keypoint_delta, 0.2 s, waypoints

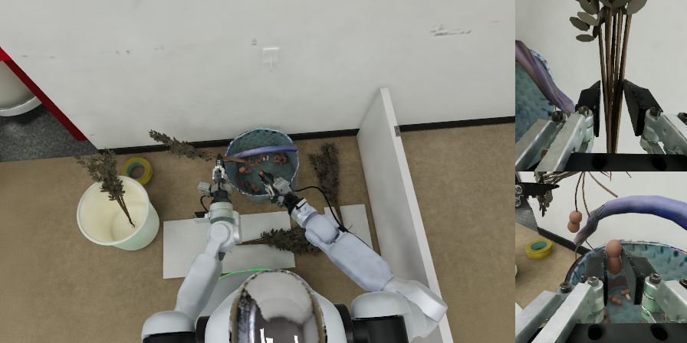R -7 1293 499, -62 24 74, 77 1 64, 13. L -151 1246 541, -7 21 97, -13 -97 20, 22. Camera 1636, -2 93 37, 100 2 0

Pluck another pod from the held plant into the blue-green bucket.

R523495513511500509492499492 L500500500503520496497478505
